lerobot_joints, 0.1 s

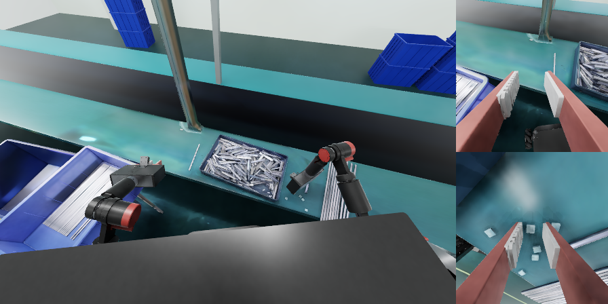R joints 115 -70 -101 -91 24 112 -16, 365 -358 24, 0 0 -100, 46 -89 0, 24. L joints -71 -101 134 -137 40 77 -15, 469 263 191, 78 -8 -61, -10 -99 1, 30. Torso joints 567. Base. Head -6 54. Camera 106 -7 743, 58 -5 -81, -9 -100 0
{"right_j1.pos": 115.1, "right_j2.pos": -70.1, "right_j3.pos": -100.5, "right_j4.pos": -90.8, "right_j5.pos": 24.4, "right_j6.pos": 112.1, "right_j7.pos": -16.1, "right_grip.pos": 34, "left_j1.pos": -71.5, "left_j2.pos": -101.0, "left_j3.pos": 133.6, "left_j4.pos": -137.2, "left_j5.pos": 40.5, "left_j6.pos": 77.3, "left_j7.pos": -14.7, "left_grip.pos": 43, "t1.pos": 567.4, "forward.pos": 0.0, "left.pos": 0.0, "turn_left.pos": 0.0, "pan.pos": -5.6, "tilt.pos": 54.2}

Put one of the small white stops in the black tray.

{"right_j1.pos": 115.1, "right_j2.pos": -70.2, "right_j3.pos": -100.3, "right_j4.pos": -90.8, "right_j5.pos": 24.3, "right_j6.pos": 112.0, "right_j7.pos": -15.3, "right_grip.pos": 34, "left_j1.pos": -71.5, "left_j2.pos": -101.0, "left_j3.pos": 133.6, "left_j4.pos": -137.2, "left_j5.pos": 40.5, "left_j6.pos": 77.3, "left_j7.pos": -14.7, "left_grip.pos": 42, "t1.pos": 567.4, "forward.pos": 0.0, "left.pos": 0.0, "turn_left.pos": 0.0, "pan.pos": -5.6, "tilt.pos": 54.2}
